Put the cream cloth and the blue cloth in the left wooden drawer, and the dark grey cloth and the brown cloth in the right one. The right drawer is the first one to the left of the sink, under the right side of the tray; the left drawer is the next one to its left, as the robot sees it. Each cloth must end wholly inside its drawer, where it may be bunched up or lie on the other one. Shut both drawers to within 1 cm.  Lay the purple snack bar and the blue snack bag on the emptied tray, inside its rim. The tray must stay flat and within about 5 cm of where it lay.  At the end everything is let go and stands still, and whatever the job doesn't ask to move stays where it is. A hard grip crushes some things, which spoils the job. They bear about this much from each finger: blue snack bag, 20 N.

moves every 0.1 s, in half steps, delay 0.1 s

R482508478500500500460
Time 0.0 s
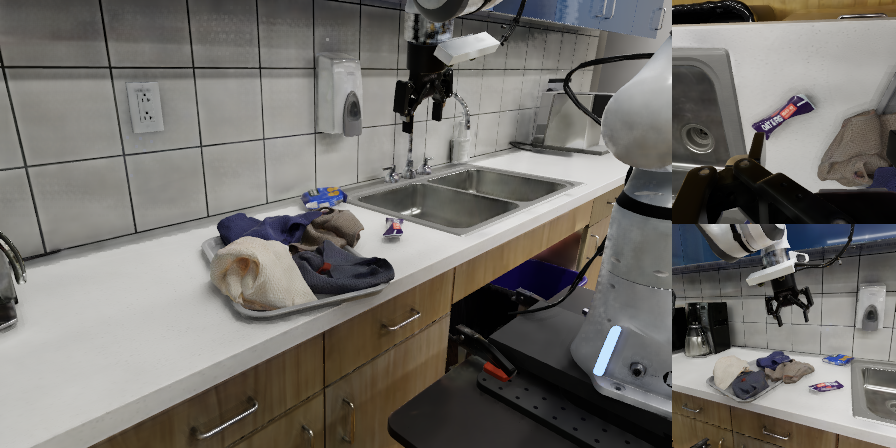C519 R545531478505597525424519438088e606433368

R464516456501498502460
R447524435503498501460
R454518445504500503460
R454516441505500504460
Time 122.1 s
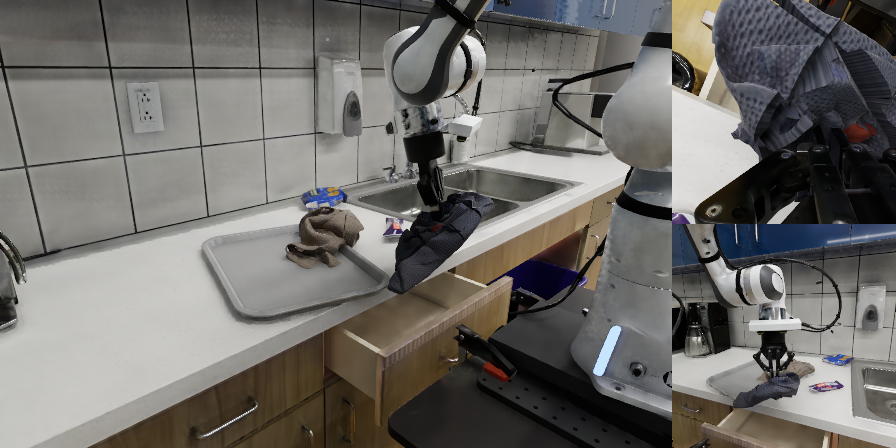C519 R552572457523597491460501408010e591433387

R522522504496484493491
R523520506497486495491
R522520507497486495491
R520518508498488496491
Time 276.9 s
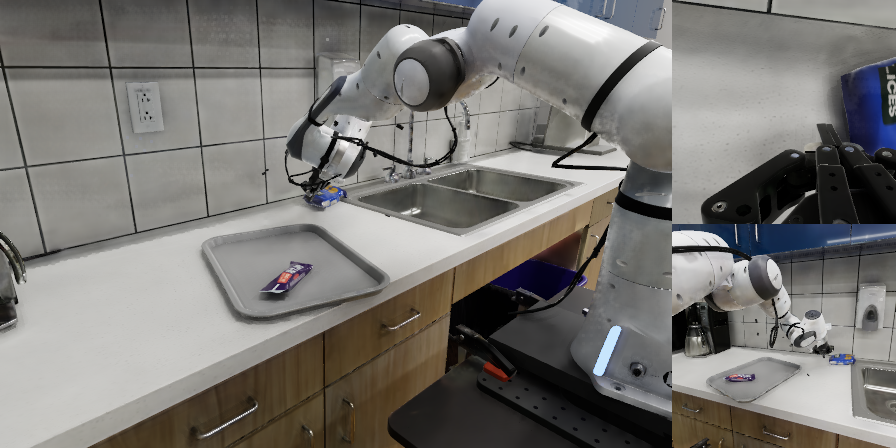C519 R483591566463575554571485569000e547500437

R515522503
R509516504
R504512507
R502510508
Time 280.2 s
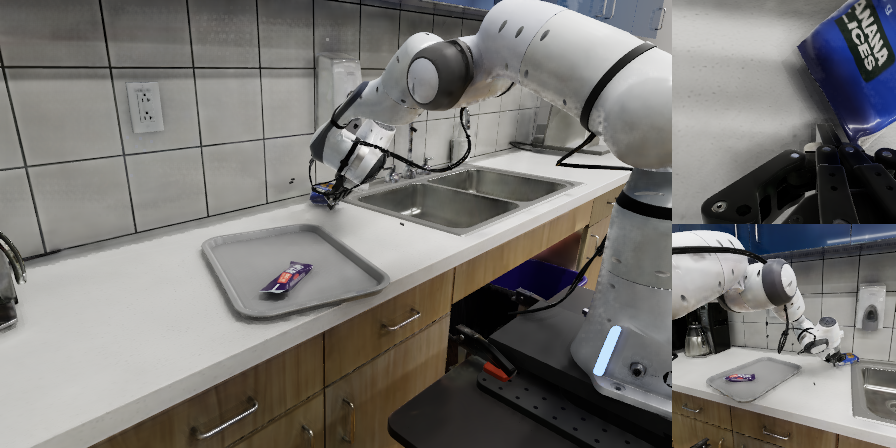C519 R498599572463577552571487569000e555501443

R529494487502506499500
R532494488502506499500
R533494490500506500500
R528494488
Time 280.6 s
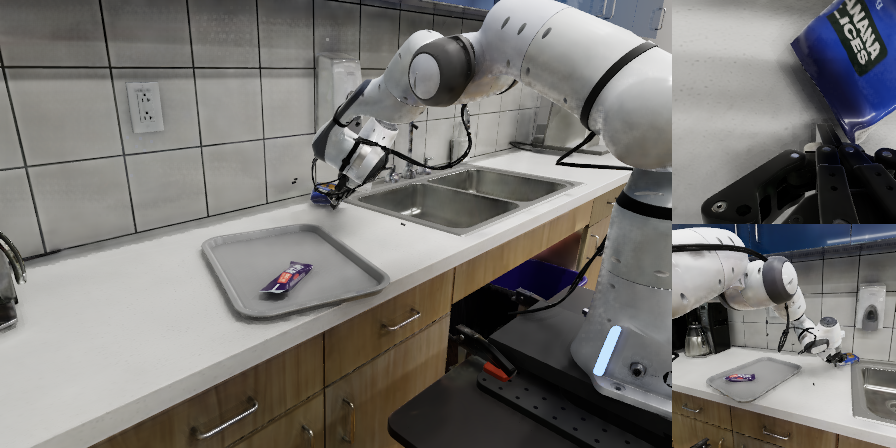C519 R501598572464577553571486569000e556500443

R523494488
R518494486
R513496486
R511496486
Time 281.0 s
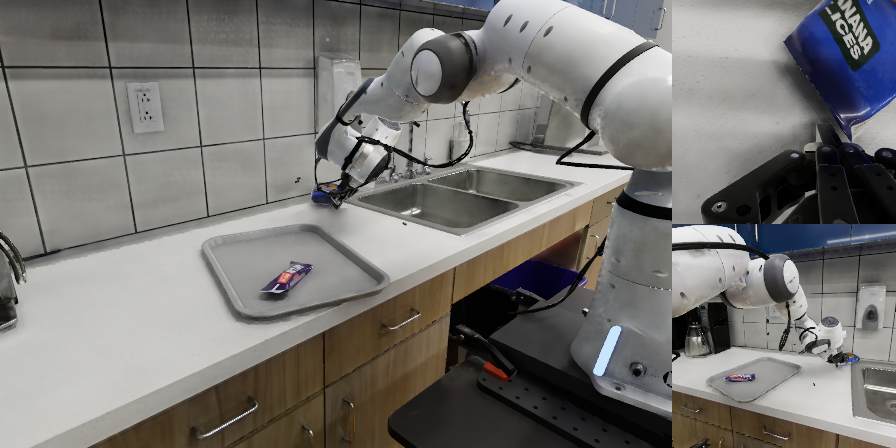C519 R502598572464577553571487569000e557499444

R511496487
R511496487
R509496491
R504498494
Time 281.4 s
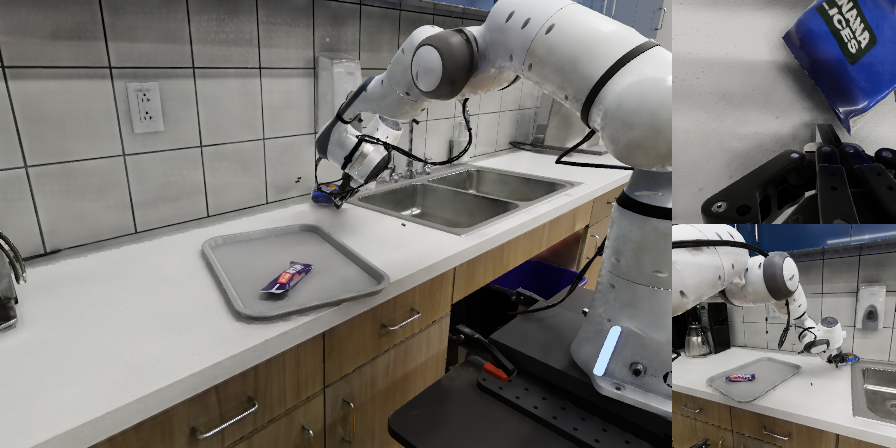C519 R504598571465577553573487568000e557498443

hold
hold
hold
hold
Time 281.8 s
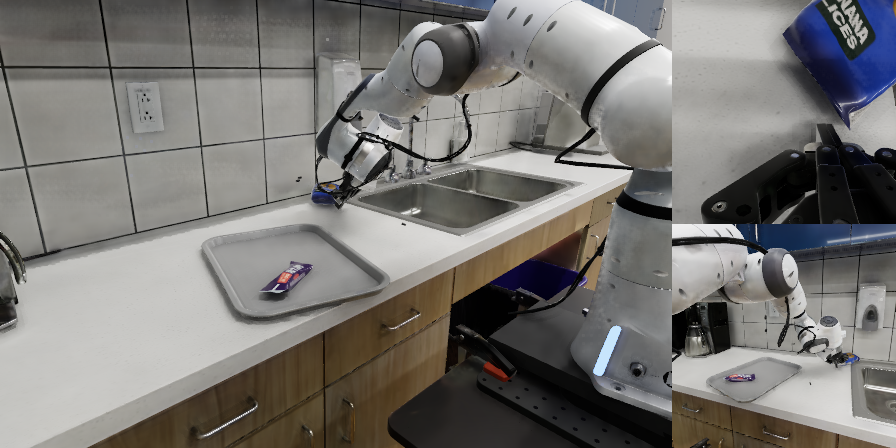C519 R504598570465577553573487567000e557496443

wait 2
R502500504
R507482492
R512464480
R515440459
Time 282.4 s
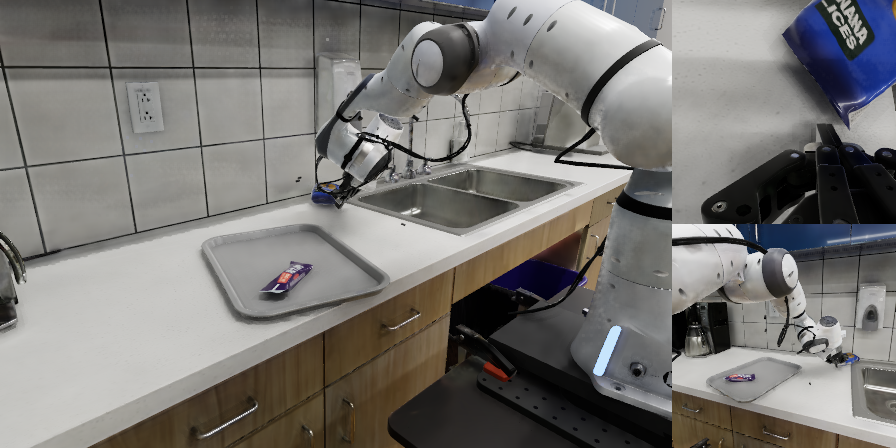C519 R504597570465577553573486567000e557496443

R513420437496496500500
R501418410484484499500
R492422392471474497500
R484436382462468497500
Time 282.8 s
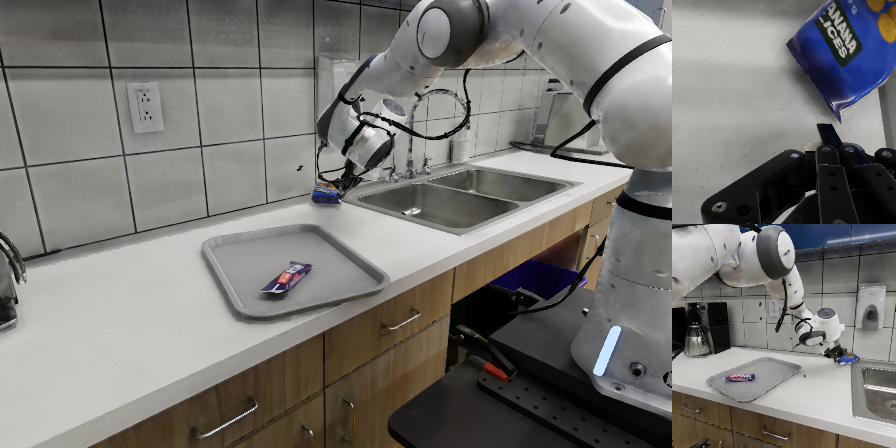C519 R504588564464578552571487569000e558484439

R487446383461466493500
R496462401465474493500
R497470403465476493500
R494472402464476491500
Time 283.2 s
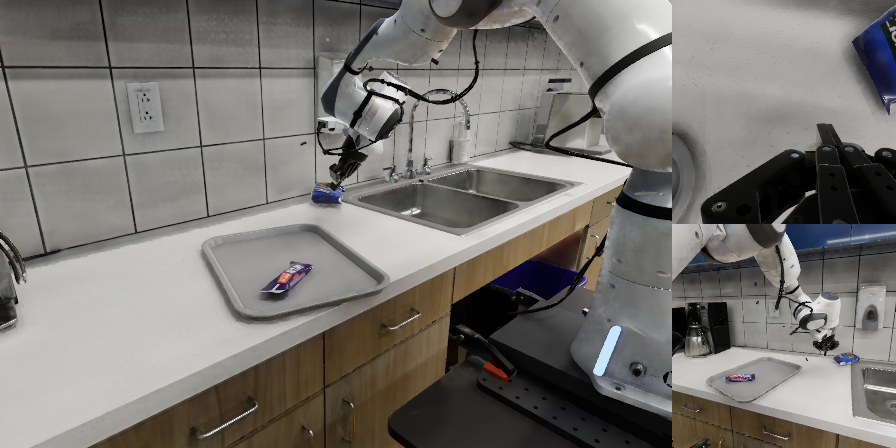C519 R500578550457584533558498581000e560471433

R496476414469480491500
R495474412467478492500
R495476408466476491500
R500480421469480491500
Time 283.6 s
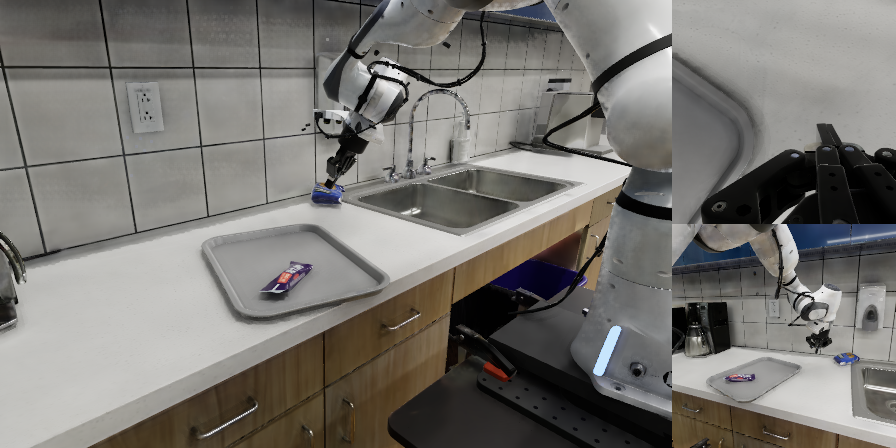C519 R497575539455588517548508587000e562466430

R501482419471476492500
R498486413470472493500
R500490417478462500500
R500492426487456509500
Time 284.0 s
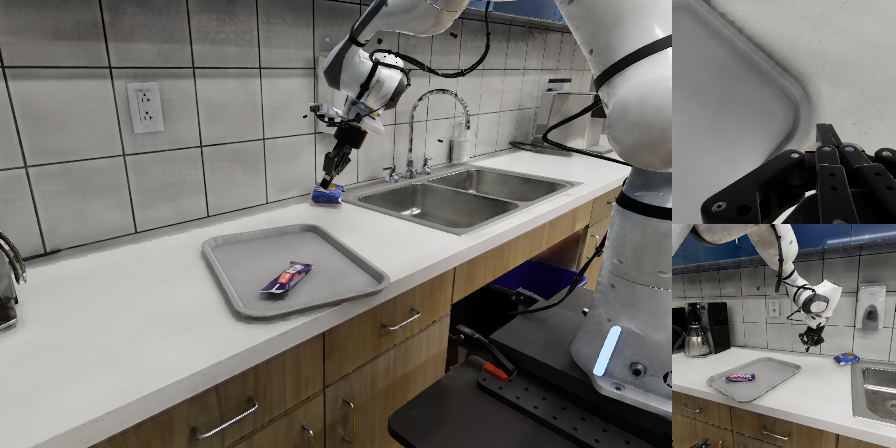C519 R493572525455589495534522591000e564463428

R499496433492452515500
R501498432493452522500
R500500430494452523500
R499500428495452525500
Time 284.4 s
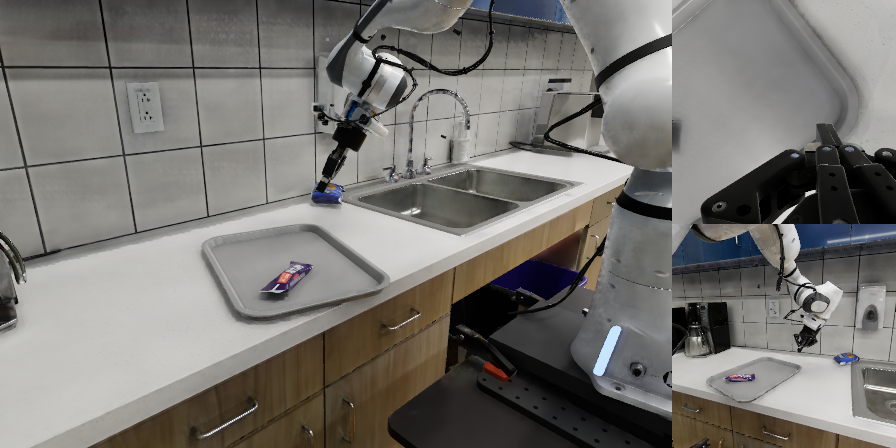C519 R491572515451585482510526596000e566462429

R499500428495450525500
R498502427495450525500
R499504428495450525500
R498508431494452523500
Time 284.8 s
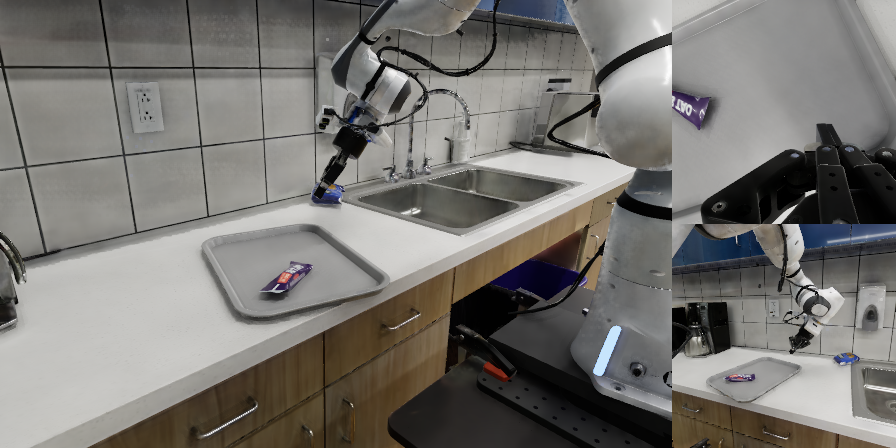C519 R490572504447579468481526595000e568462431

R499512433492452524500
R498518436492452524500
R498520438494452523500
R499522442494450523500
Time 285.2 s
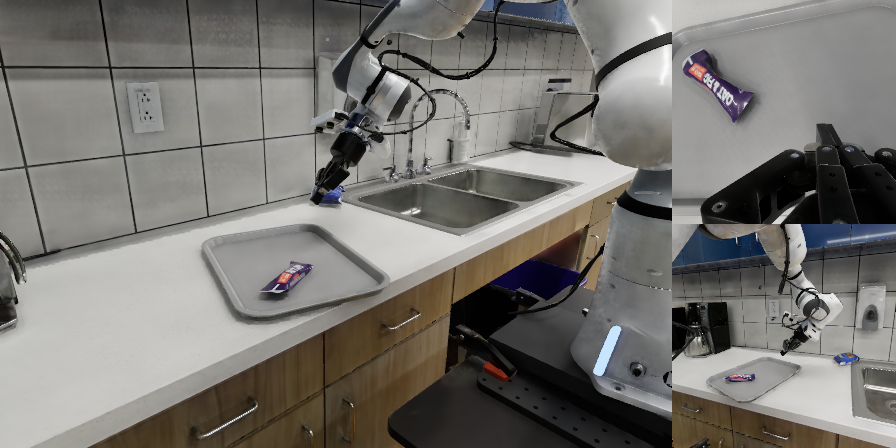C519 R488573493447571453455523586000e569463432

R499520445494450523500
R500522448496448522500
R503524449496448522500
R504524451497448520500
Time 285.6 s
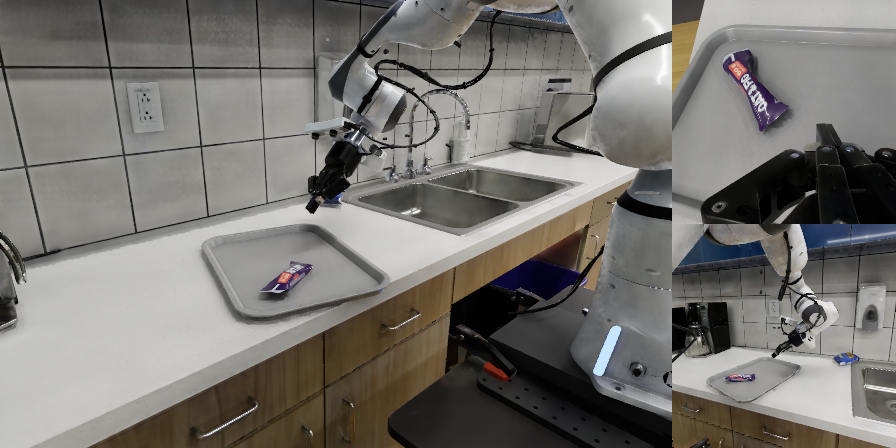C519 R486574482451563440433516572000e569466435

R508520471496462513500
R508520476497466511500
R511518478497468511500
R513516477496468509500
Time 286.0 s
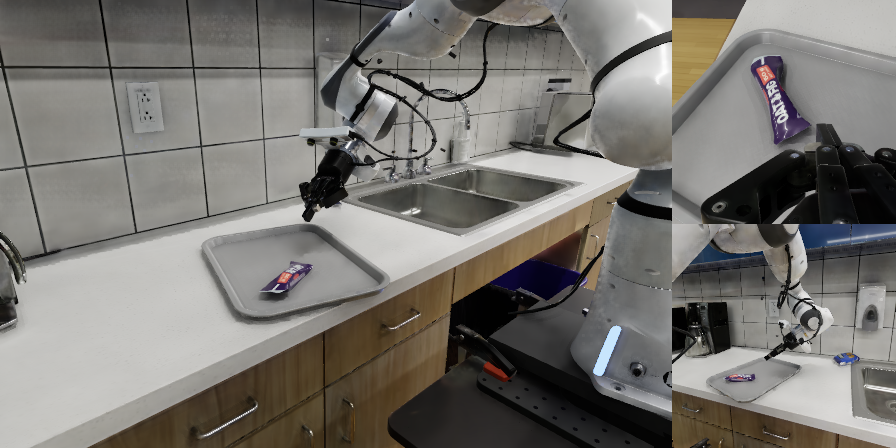C519 R484576474457558431419508558000e568470437

R514514488497476504500
R514516493497478504500
R515514494496478502500
R515514494496480502500
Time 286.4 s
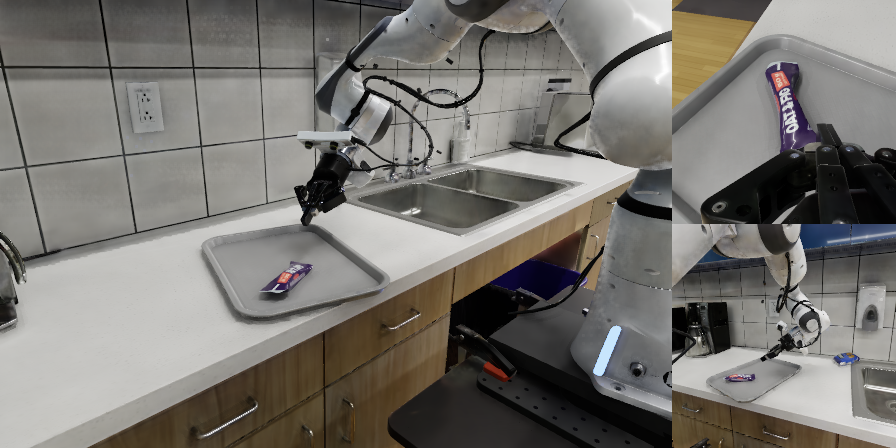C519 R484577469461555426412503548000e567473438

R515516494498480501500
R515516494498480501500
R515516494498480501500
R515516499497484499500
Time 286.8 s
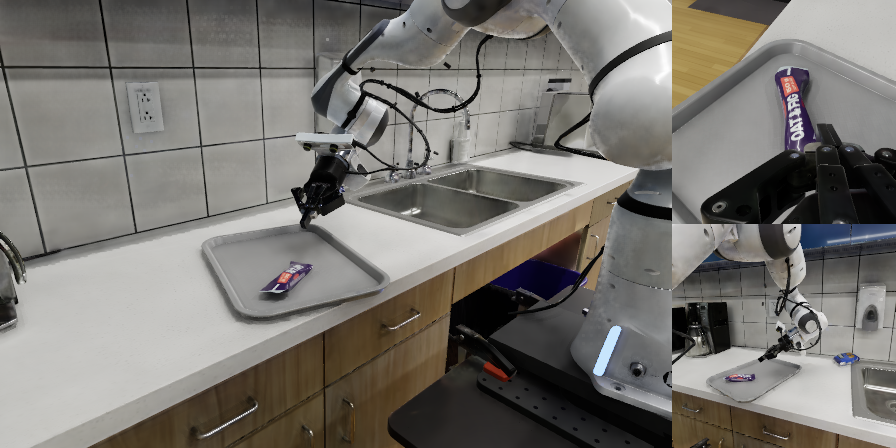C519 R483577467465553423409499541000e566474439

R515514503498488496500
R518514509497490495500
R519512511499492494500
R520512512499494494500
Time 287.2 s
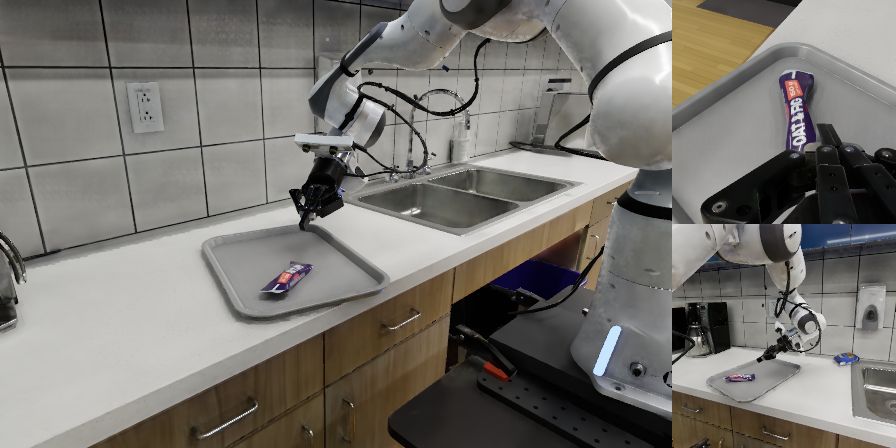C519 R483578465467552422407497538000e565475439

R519512511499494494500
R514510511499496494500
R509508509
R504504507
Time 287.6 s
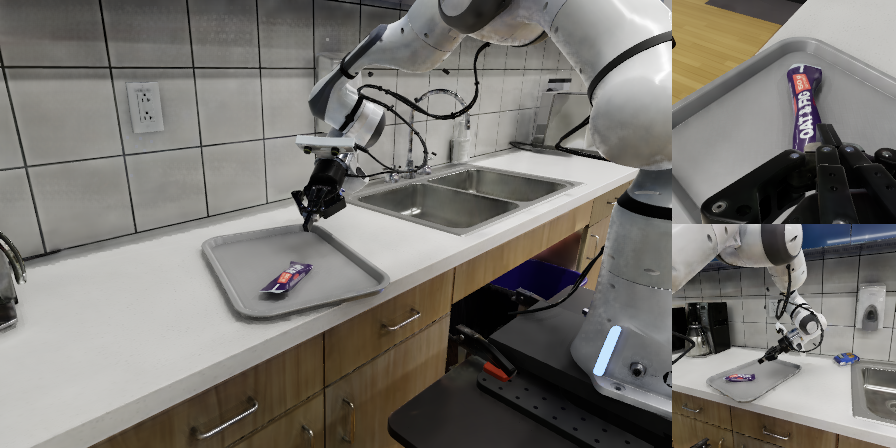C519 R485579466470553421406499535000e565477440

hold
hold
R496496497
R498496496
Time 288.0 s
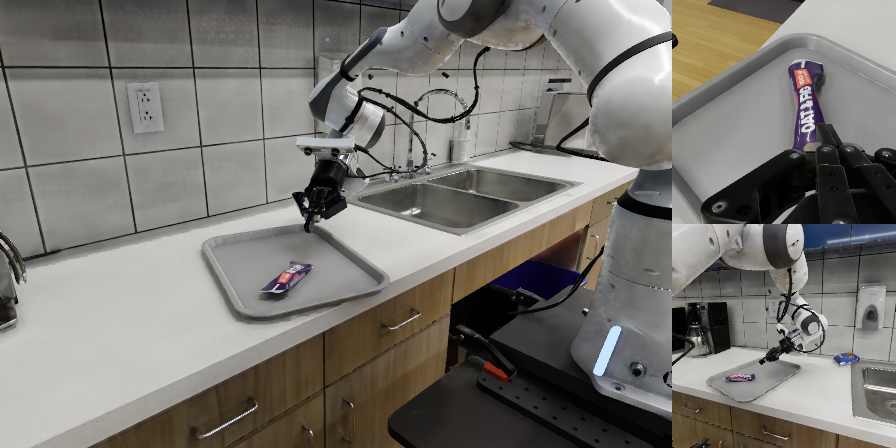C519 R485580467470553421406500535000e565478441

R501498497
hold
hold
hold
R495512482500500500540
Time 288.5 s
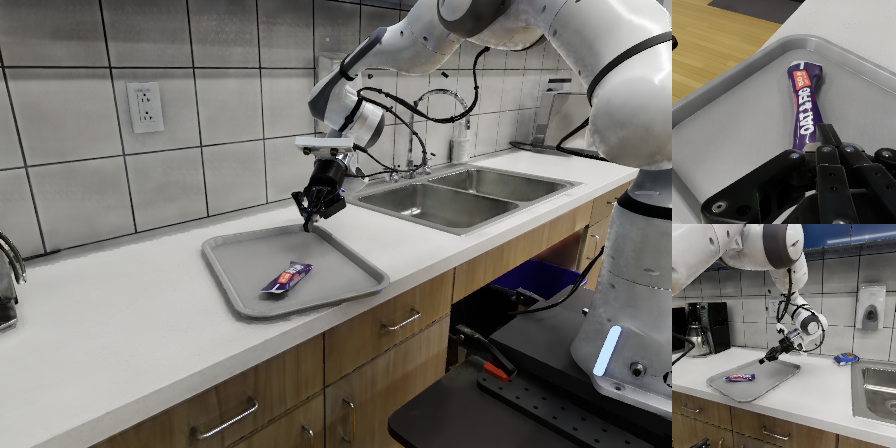C519 R485579467470553421406500535000e565478441

R489524465500498500540
R483536450500496500540
R477546442502496499540
R475556443503496501540
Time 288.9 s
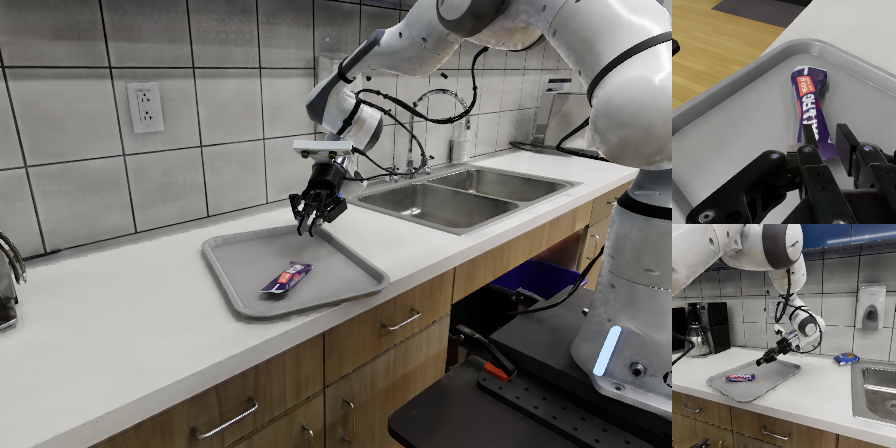C519 R484581463472552419406502534026e564478440

R477558447505496502531
R485546463504498503522
R490544471505500504514
R492542480505500504505
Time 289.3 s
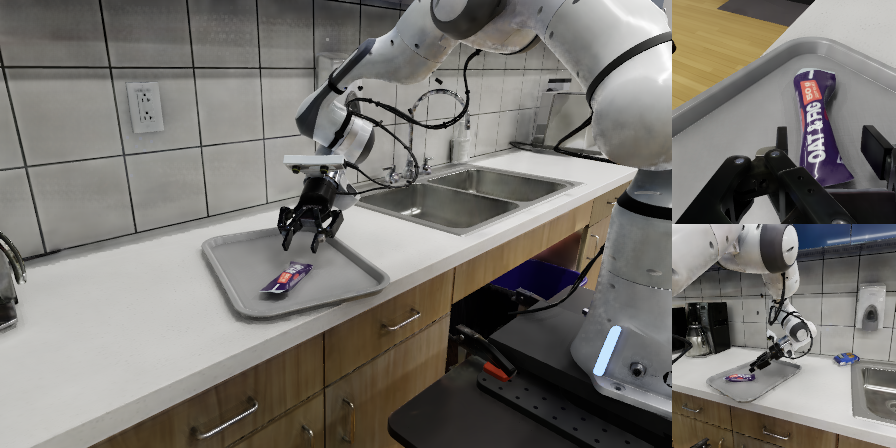C519 R481587455474552418405503532060e562479439

R491540482505500506500
R491540482505500506500
R490536485505500506500
R491534487505502506500
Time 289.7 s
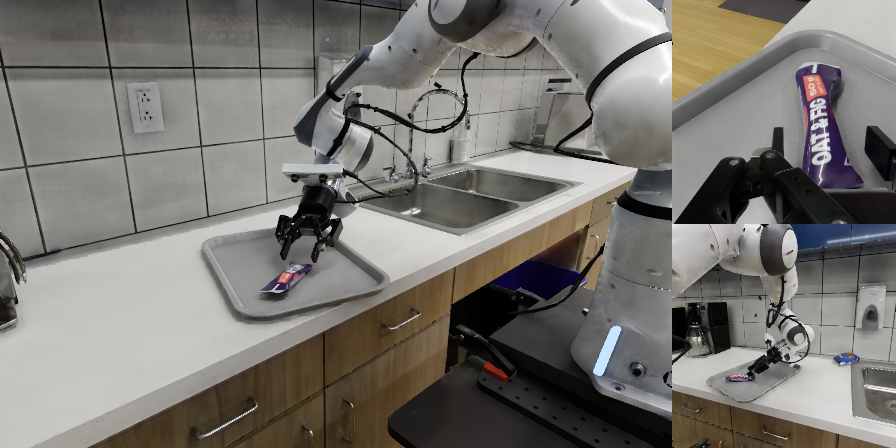C519 R481591453475552418405503532063e561481439

R493526490505502506500
R493524490505502504500
R491524491503502505500
R490528489503502505500
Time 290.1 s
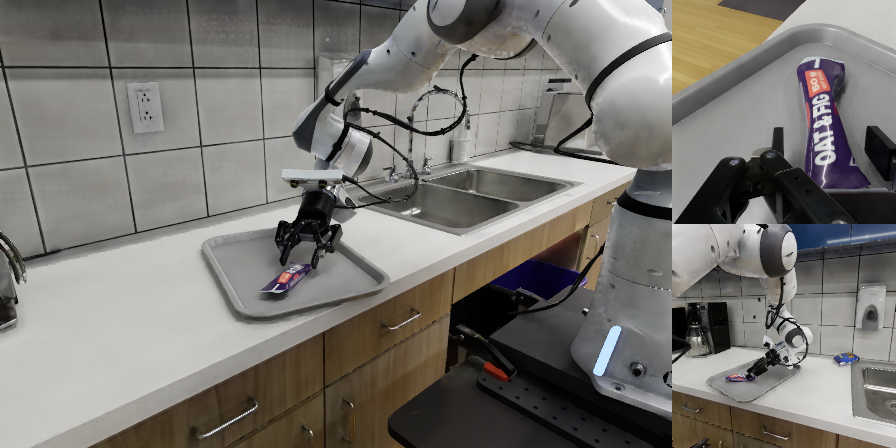C519 R481594451475552419405503532063e560481439

R488526490504502507500
R489522492504502507500
R490518494504502507500
R491514496505502506500
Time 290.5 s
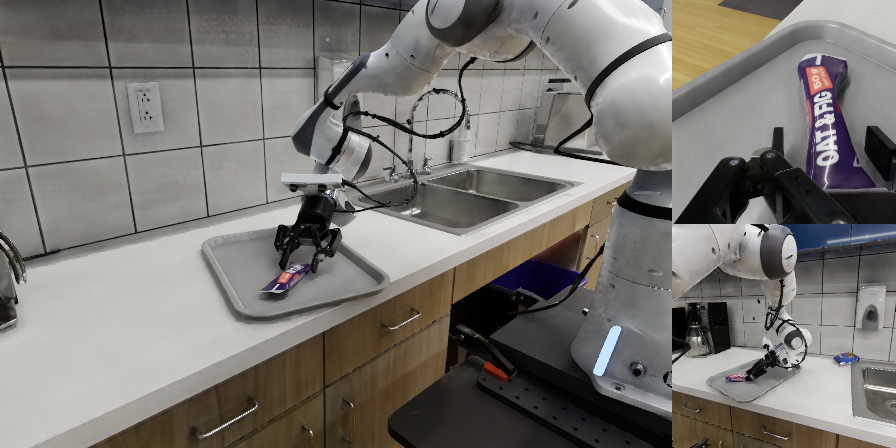C519 R480596450475552418405504531063e560482440

R492512497505502506500
R492512497505502506500
R494508496
R496504497
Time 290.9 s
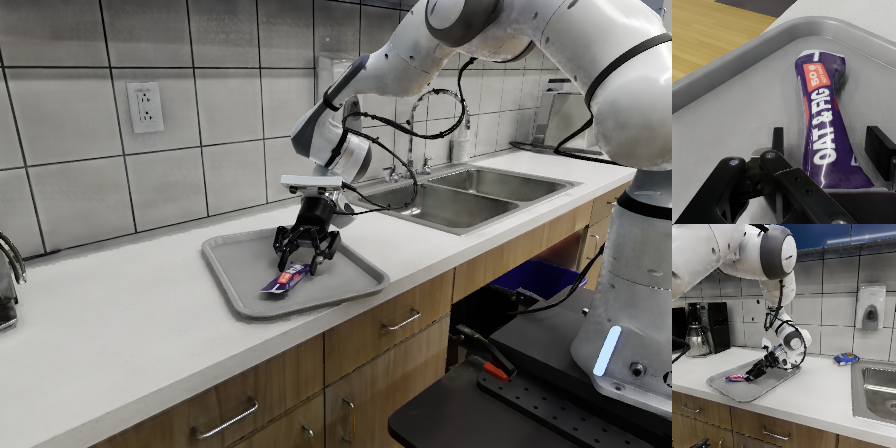C519 R480597450474553419405502532063e560482440

hold
hold
R504496503
R505496502
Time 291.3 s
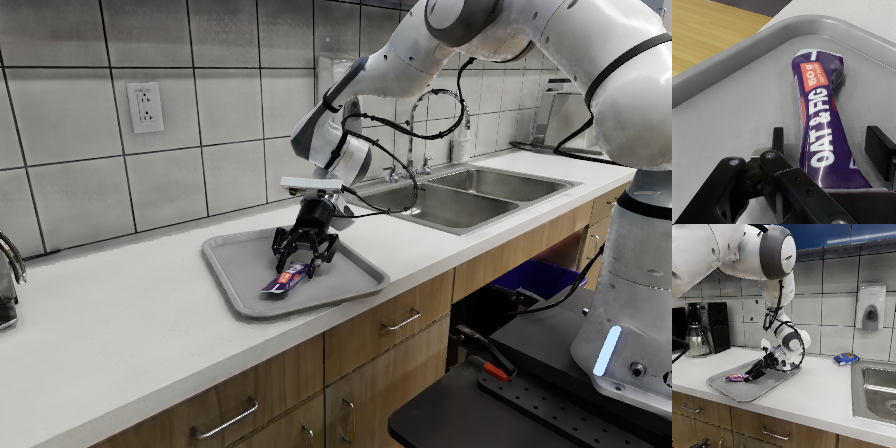C519 R479598450472553420405500532063e559482439

R505496502
R504496500
hold
hold
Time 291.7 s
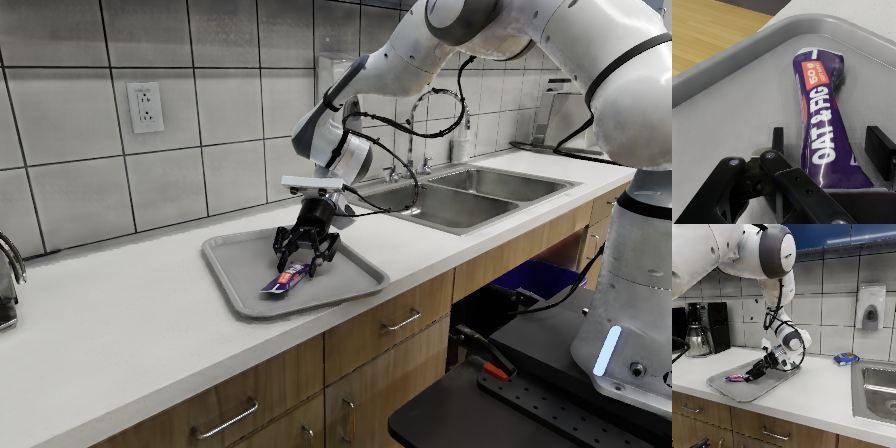C519 R479597450473553420405500532063e559482439

hold
hold
hold
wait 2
R498500501498500501460
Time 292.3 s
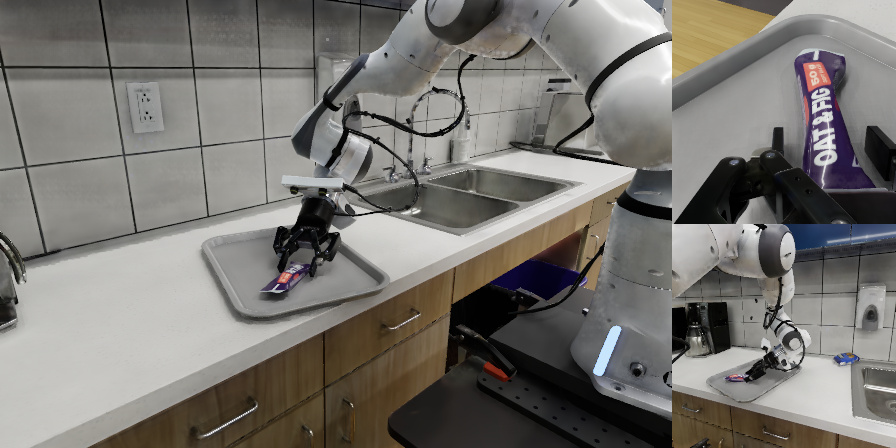C519 R479597450473553420405500532063e559481439

R498500501498500501460
R498500501498500501460
R500500500498500501460
R500500500498500501460
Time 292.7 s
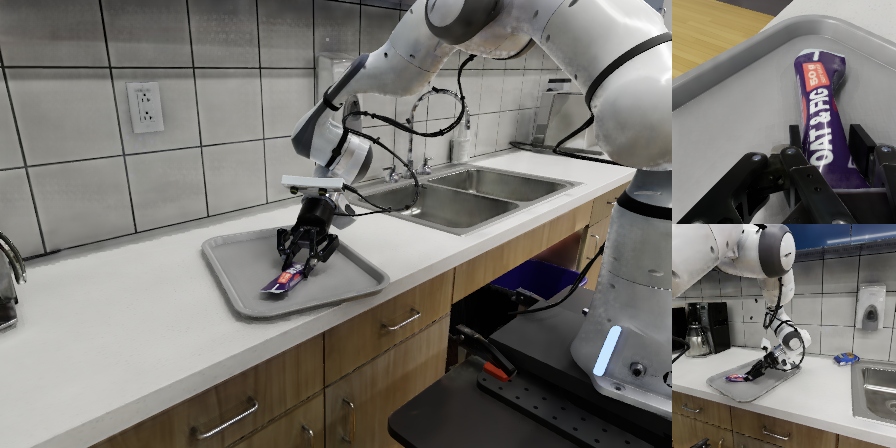C519 R479597450473553420405500532040e559481439

R500500500498500501460
R500500500497500499460
hold
hold
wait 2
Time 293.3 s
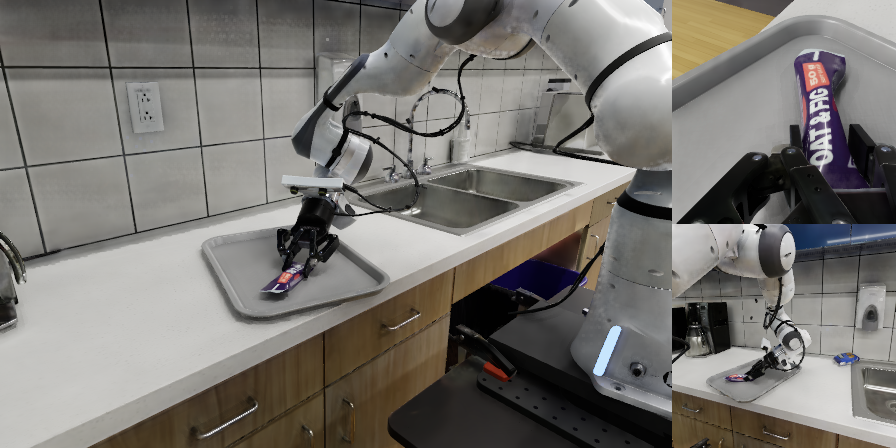C519 R479597450473553420405500532040e559481439

R498488501
R496474502
R497452508
R497432513
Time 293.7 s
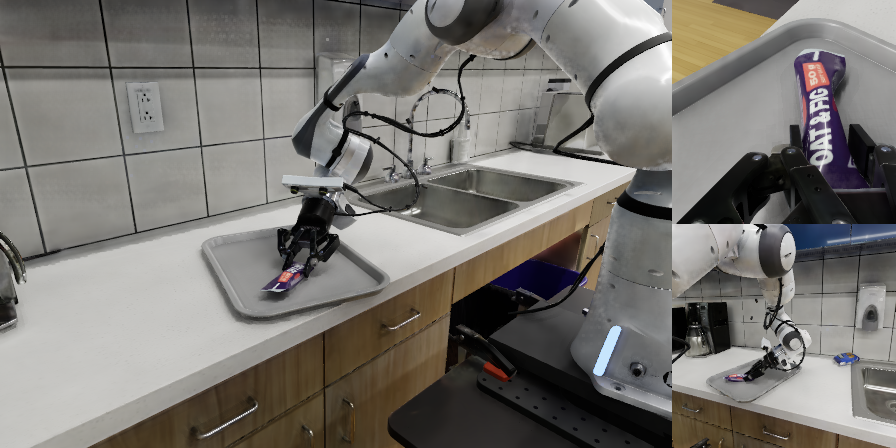C519 R480596449473552419405500532040e560481439

R503416528
R507406539
R511404548
R514406554
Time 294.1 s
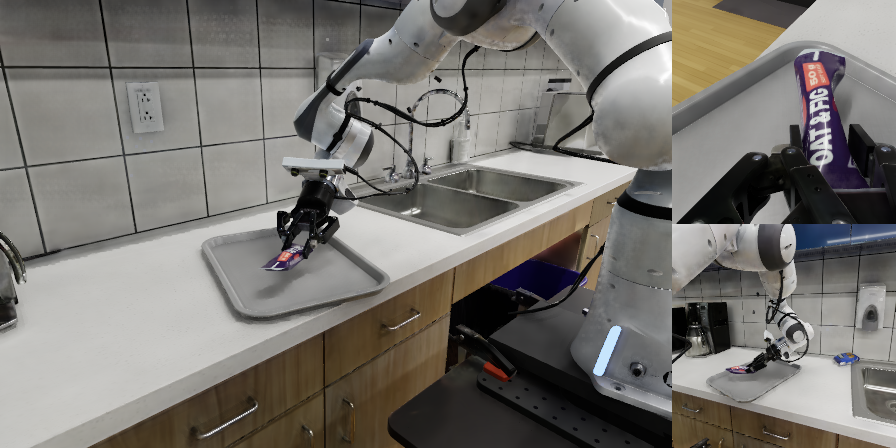C519 R479586453472551419405499532040e562478438

R513436538504500494490
R511464521504500494490
R508488507504498494490
R508498498503498492490
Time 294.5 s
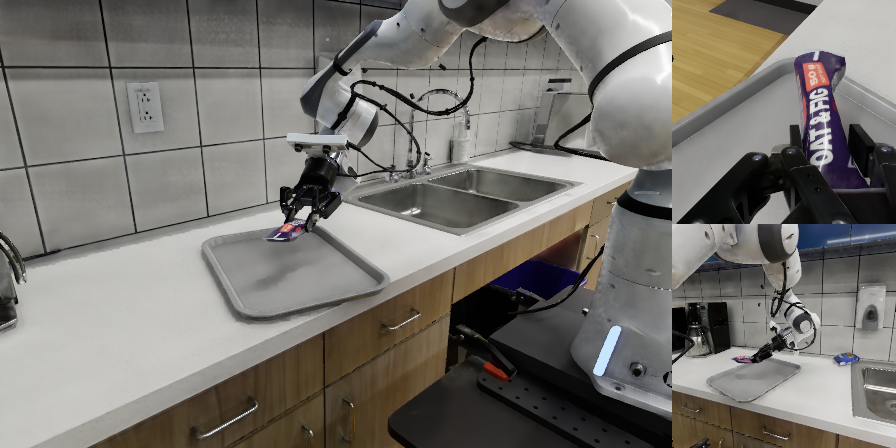C519 R480576459470551419406498533040e564475438

R507500496503498492490
R506500499503498492490
R505500497504498494490
hold
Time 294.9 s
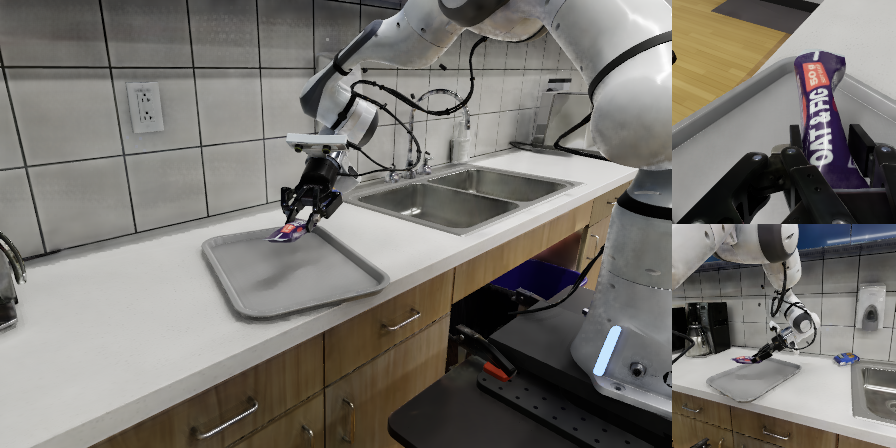C519 R481576459472552419406500533040e564475438

R500496500
R498496501
hold
hold
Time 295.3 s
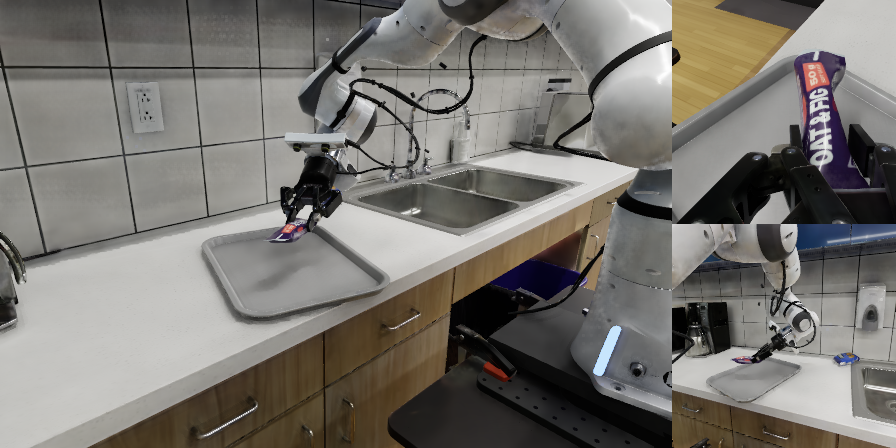C519 R481576459473553419405501532040e564474438

hold
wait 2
R505496522514496497490
R509488545530490493490
R509480565543486491490
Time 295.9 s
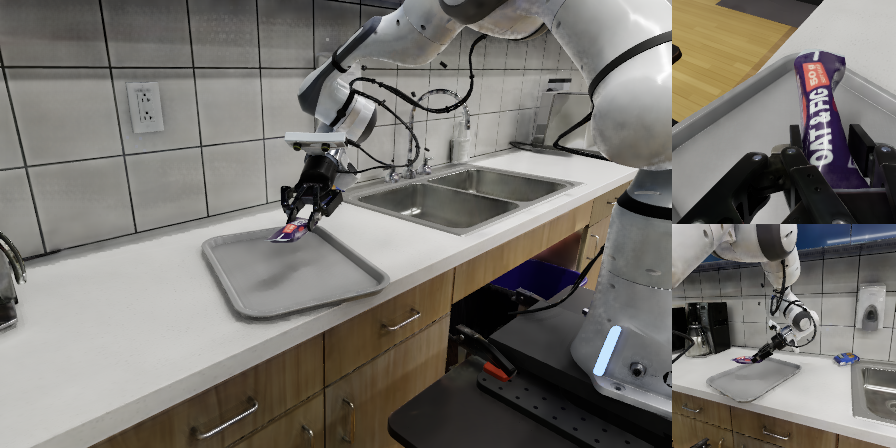C519 R482576460475555421405501531040e564473437

R507472575551484490490
R505470576553484489490
R508474577553484489490
R508480577553484489490
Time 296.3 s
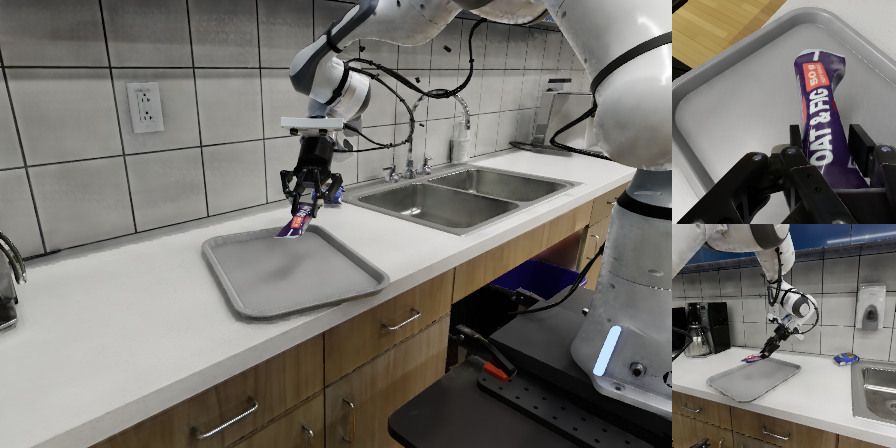C519 R484572471484574435403499523040e563468433

R511484578551484490490
R509486579552484491490
R510488580550484492490
R509490583550482497490
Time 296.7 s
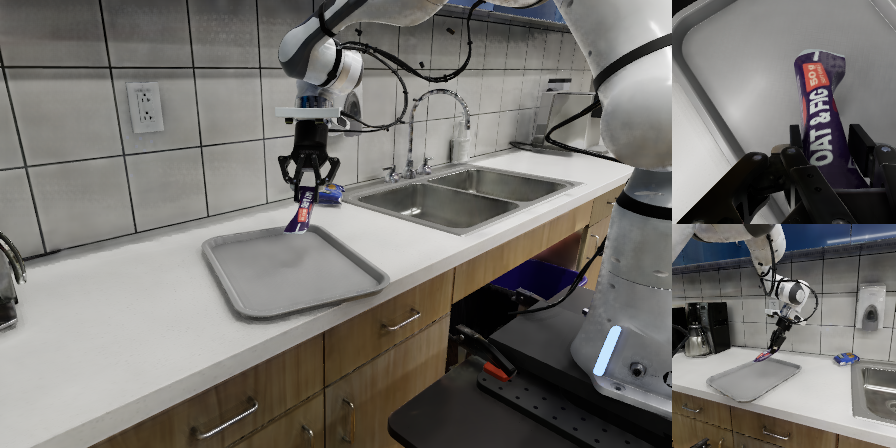C519 R485569481492588453401499515040e561464428

R510492585549480499490
R511494587548478502490
R511496587549476504490
R511498587549474504490
